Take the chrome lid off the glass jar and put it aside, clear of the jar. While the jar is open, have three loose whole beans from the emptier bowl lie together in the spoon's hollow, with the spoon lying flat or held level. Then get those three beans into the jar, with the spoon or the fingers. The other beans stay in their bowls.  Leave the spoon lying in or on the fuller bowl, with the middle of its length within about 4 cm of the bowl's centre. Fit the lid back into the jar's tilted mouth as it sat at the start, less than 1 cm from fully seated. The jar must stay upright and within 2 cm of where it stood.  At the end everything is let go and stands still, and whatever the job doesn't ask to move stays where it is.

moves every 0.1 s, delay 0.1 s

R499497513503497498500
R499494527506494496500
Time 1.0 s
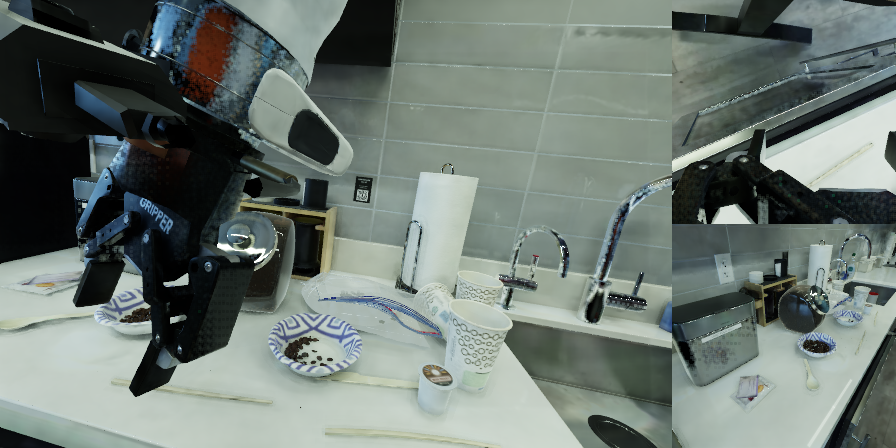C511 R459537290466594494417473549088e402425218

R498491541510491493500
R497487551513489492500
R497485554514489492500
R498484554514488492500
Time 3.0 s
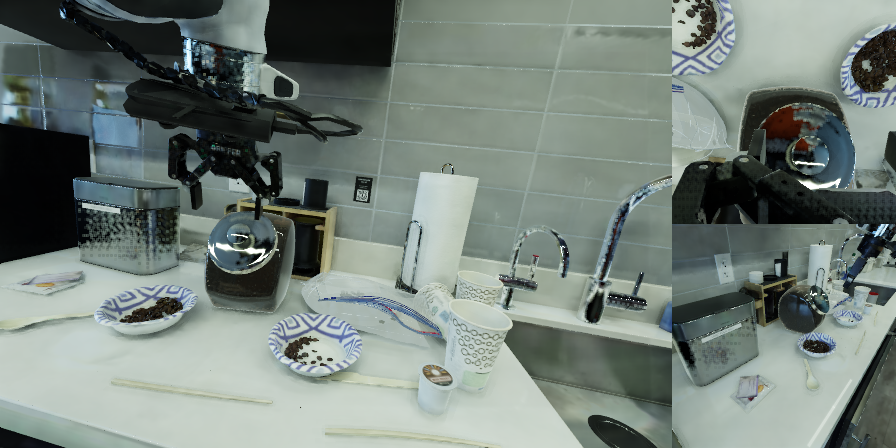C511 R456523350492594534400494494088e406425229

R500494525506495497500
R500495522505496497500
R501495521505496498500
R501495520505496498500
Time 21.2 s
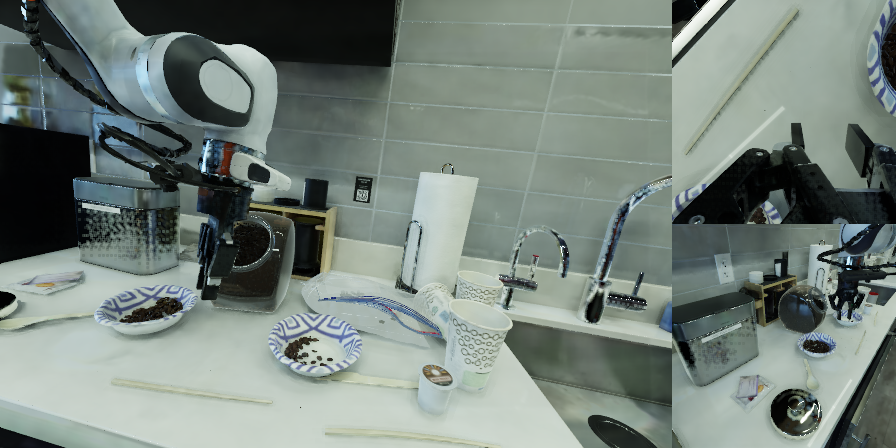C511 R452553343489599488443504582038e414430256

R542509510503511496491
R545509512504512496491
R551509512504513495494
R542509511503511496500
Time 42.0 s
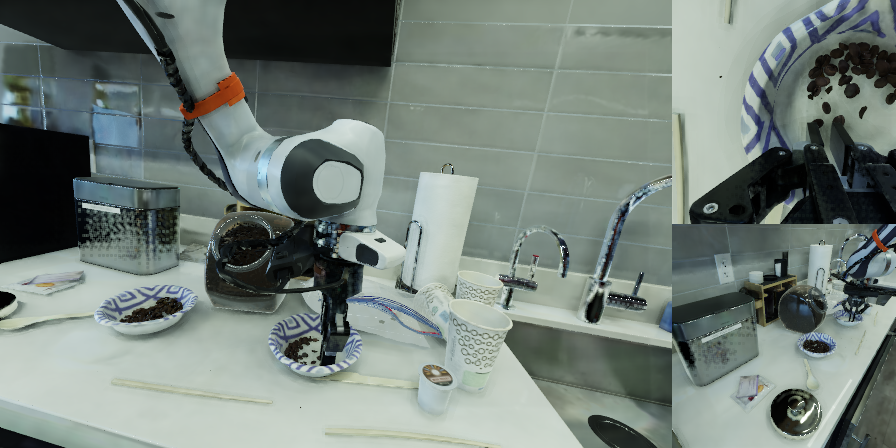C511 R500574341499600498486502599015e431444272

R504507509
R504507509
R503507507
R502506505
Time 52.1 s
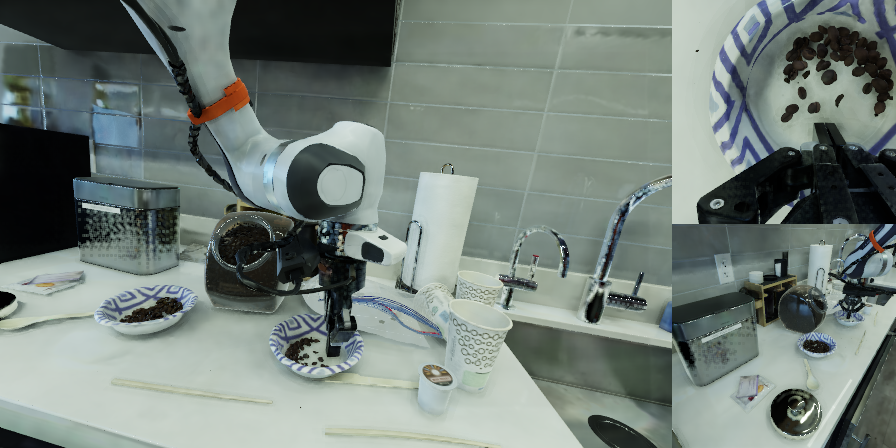C511 R502573346501600501479500598002e431445273

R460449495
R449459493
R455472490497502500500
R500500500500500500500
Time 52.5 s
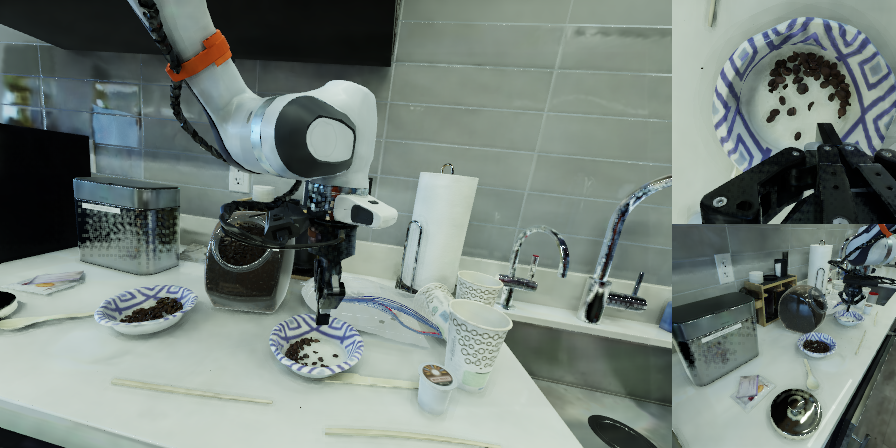C511 R495562348499600502478498597000e427440268

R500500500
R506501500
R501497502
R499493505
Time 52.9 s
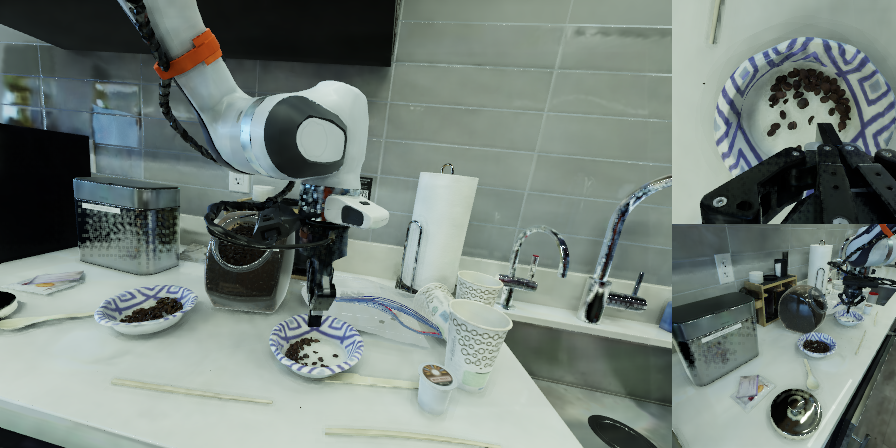C511 R493563347499600501478498598000e426439267

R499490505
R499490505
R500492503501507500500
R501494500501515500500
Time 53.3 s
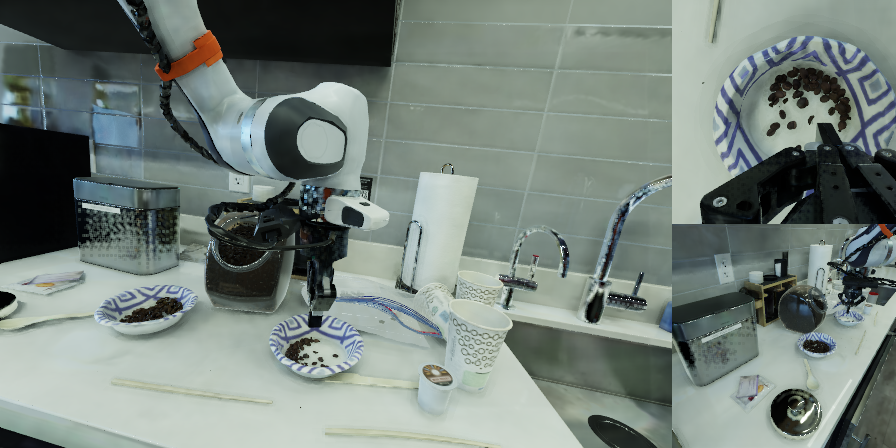C511 R494563348499600502478498598000e426439267

R502497496500522500514
R503499493499526500505
R504501491499527500500
R503502491499528500500
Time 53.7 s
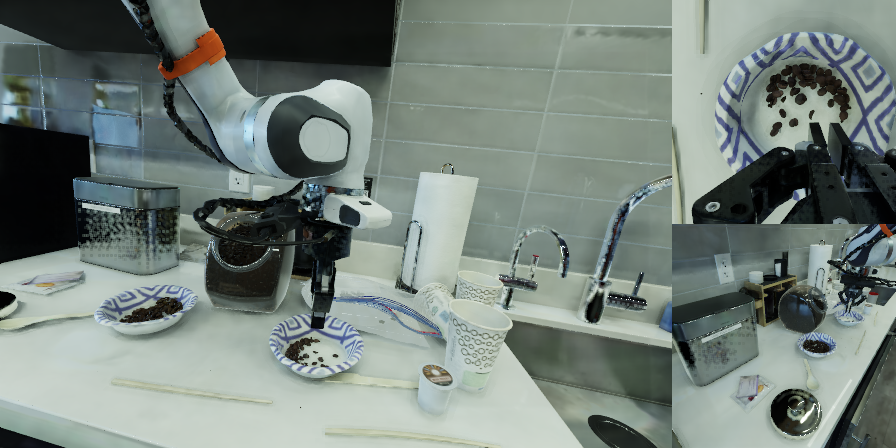C511 R495563347499600502496498600008e426439267

R502504490499528500505
R501505490499528500505
R501505490499529500514
R501505491499529500510
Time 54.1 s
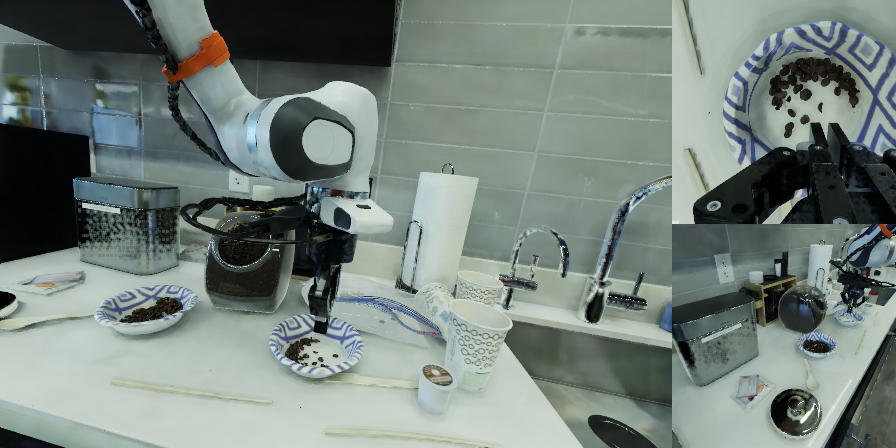C511 R497564345499600502521498598011e426439268

R502505491499529499508
R502505491499529499500
R501505490499529499500
R501504490499528500500
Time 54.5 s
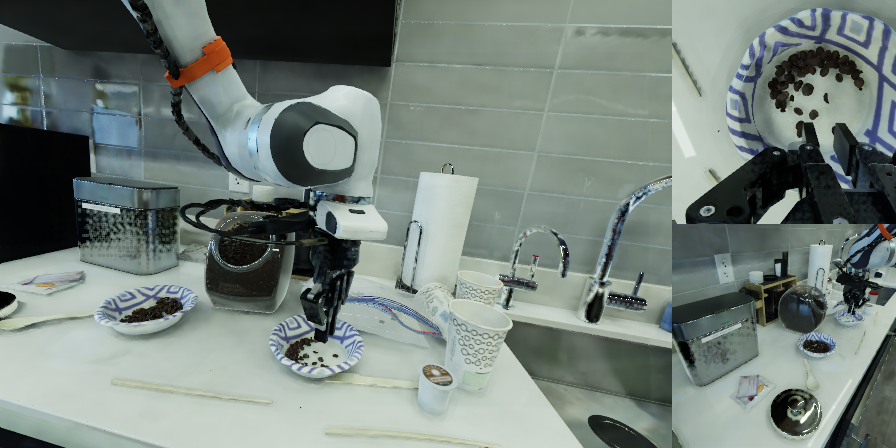C511 R498565343500600501546499589020e426440268

R501504490500528500500
R502504490500529500500
R500507492500521499500
R499509495499514499500
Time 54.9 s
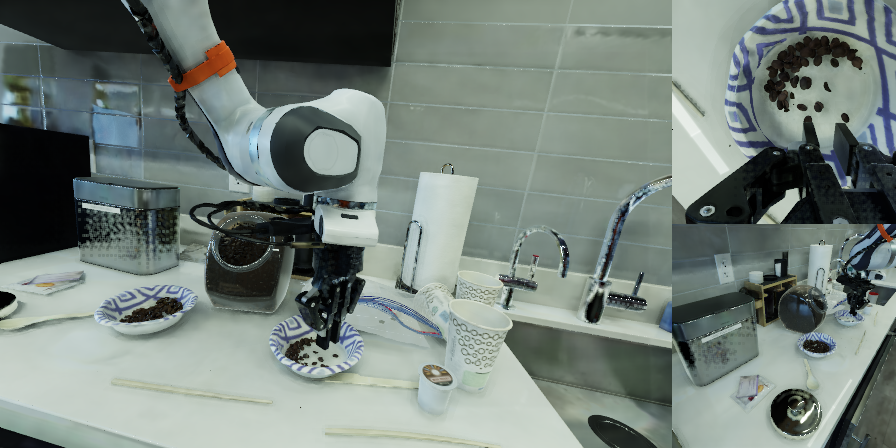C511 R500566341500600501566499575020e426440269

R497510497499508499500
R496511498500506500500
R497510498500504500500
R497510498500504500500
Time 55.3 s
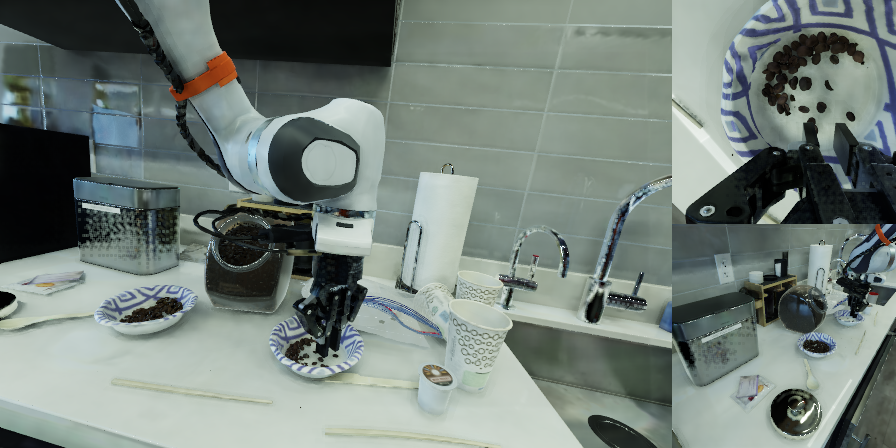C511 R500569340500600501571500570020e426441270

R498507497500503499500
R498504498
R497502498
R496500498
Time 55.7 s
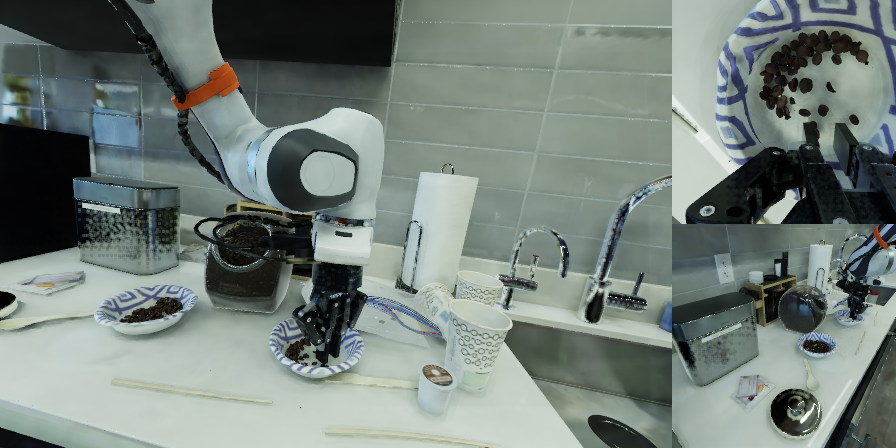C511 R500572340500600501572499570020e426442272

R496499498
R496499498
R496499498
R497498498
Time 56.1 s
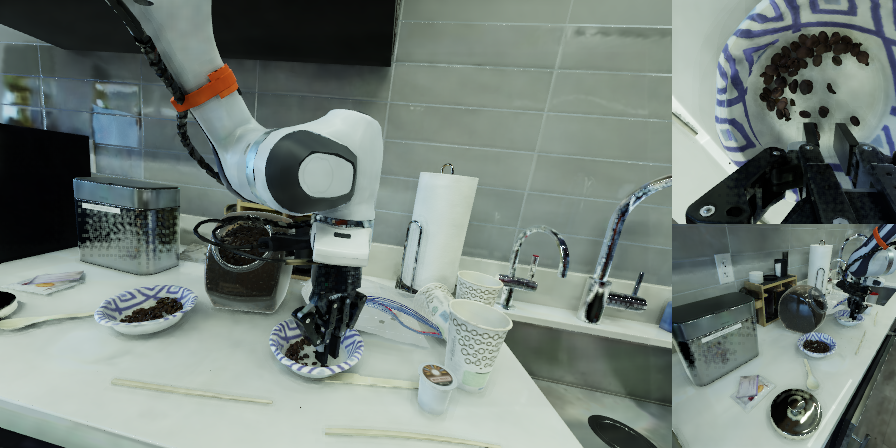C511 R500572340500600501572499569020e426442272

R498498498
R499497498
R499497498
R499497499
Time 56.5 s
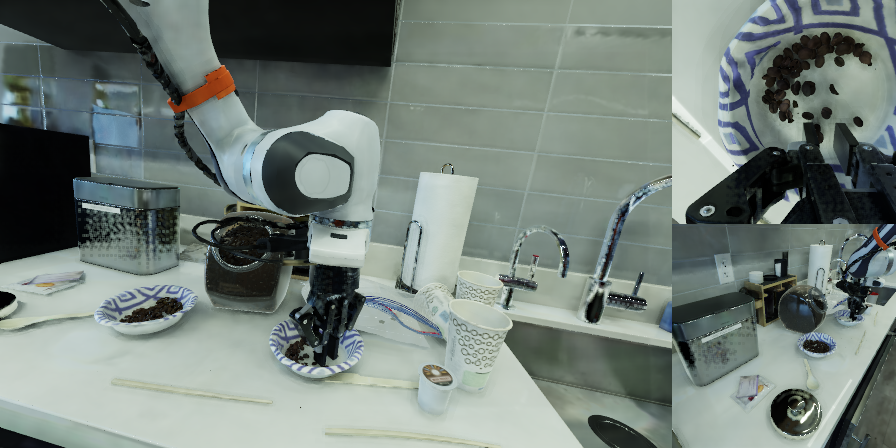C511 R499572340501600500573499568020e426442272

R499498500
hold
hold
hold
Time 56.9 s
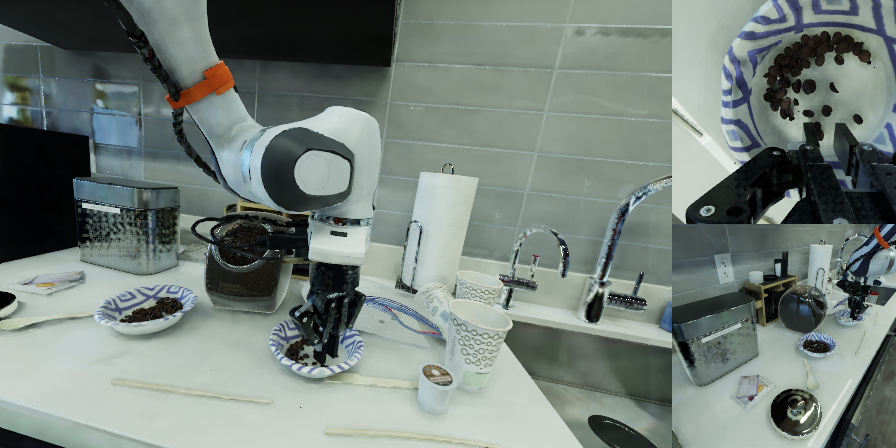C511 R499572340501600501573499568020e425441271

hold
R500503499
R500505499499500501500
R501507498
R501509498
R502508499
R503507500
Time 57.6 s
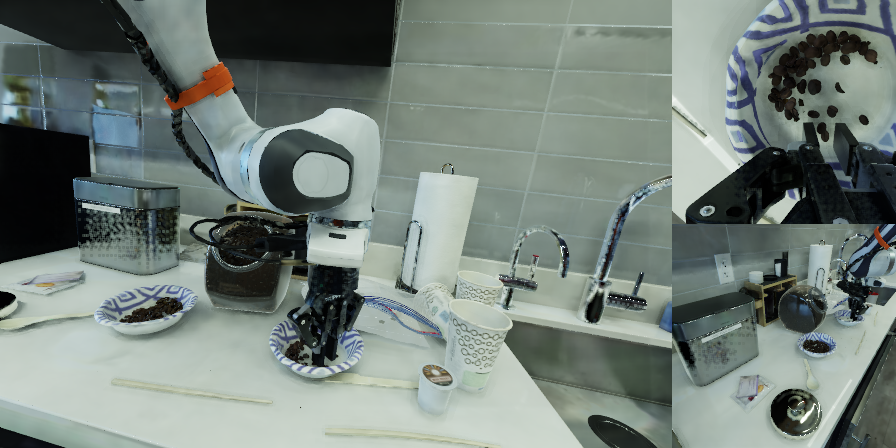C511 R498572339500600500573500568020e425441271

R504506501
R504506501
R504506501
R504505501
R504504502
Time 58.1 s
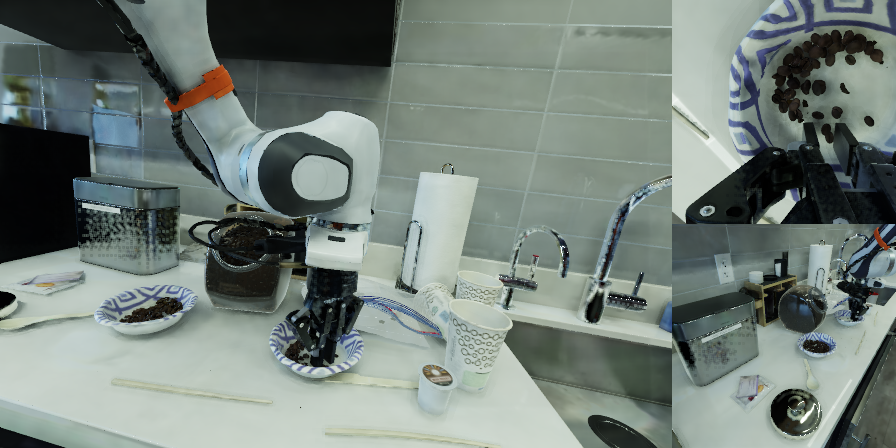C511 R498573338500600500574500568020e425442272

R504502502
R504500503
R503499503
R502499502
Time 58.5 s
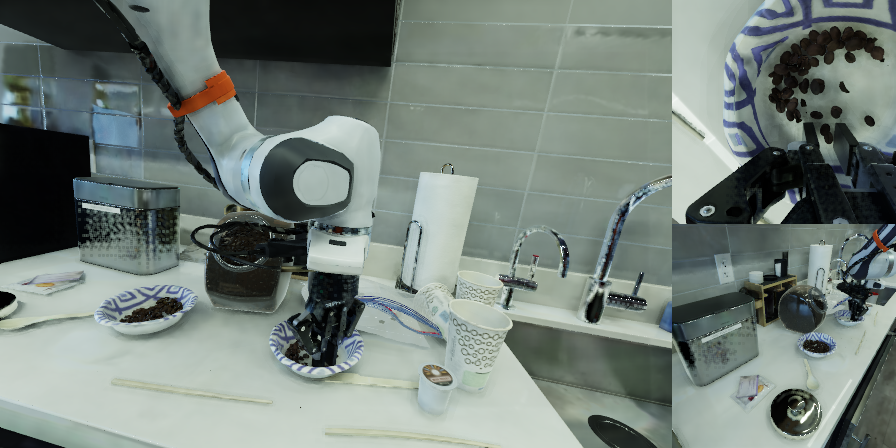C511 R499574338500600500574500567020e426442272

hold
hold
R498500500
R498500500
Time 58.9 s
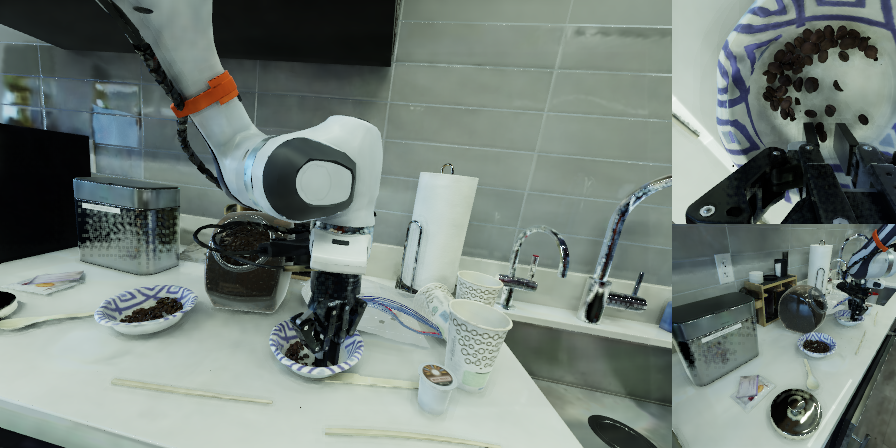C511 R500574339500600500573500568020e426443273

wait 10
R499501499
R499502499
R499503499
R499504499
R500505499
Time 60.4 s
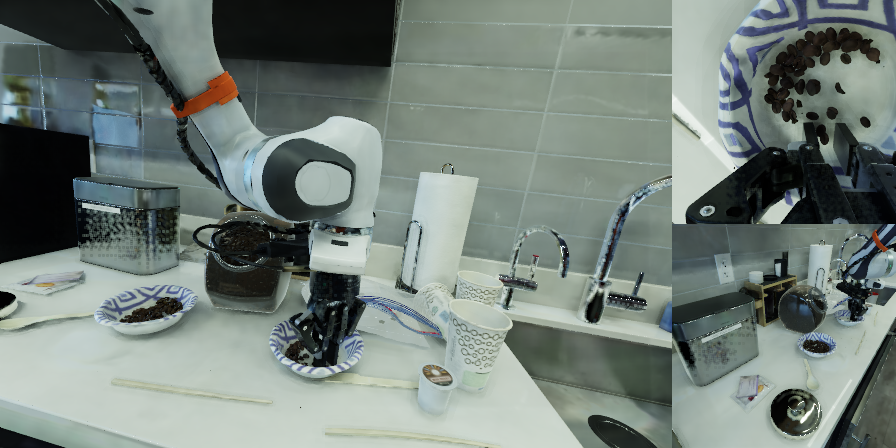C511 R499574339500600500573500568020e426443273

R500505499
R500504499
R500503500
hold
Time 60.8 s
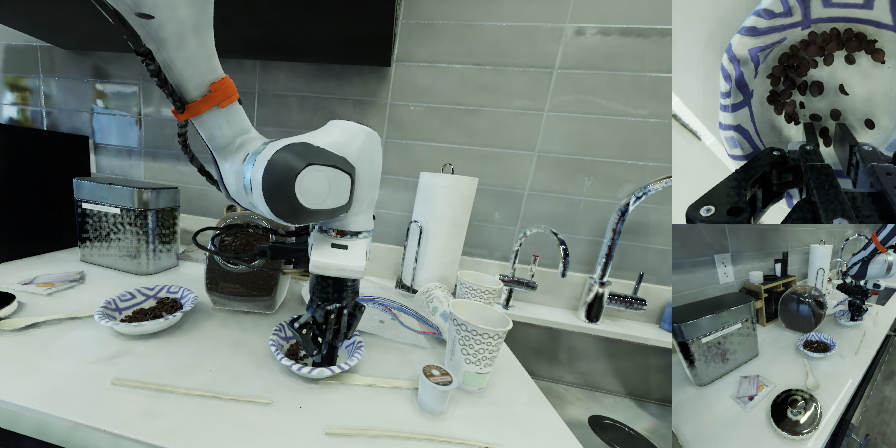C511 R499575339499600500573501568020e426443273

hold
hold
hold
hold
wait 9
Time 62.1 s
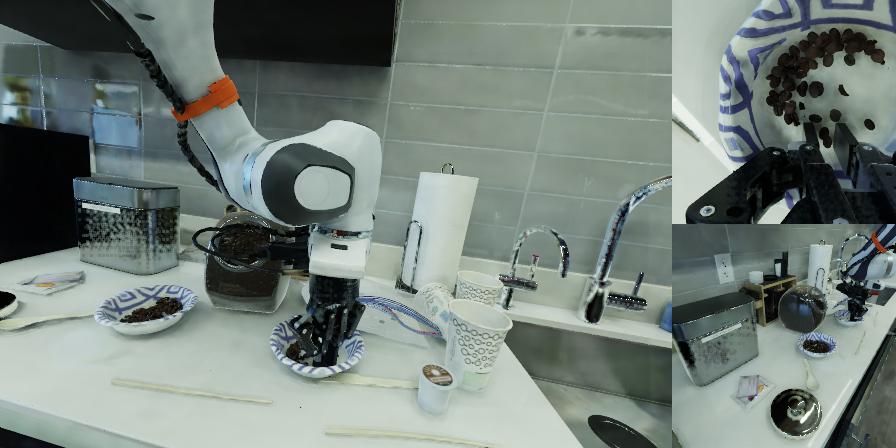C511 R499575339500600500573500568020e426443273

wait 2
R499501499499500500480
R499501499499500500480
R499502499499500501483
R498502498499500501494
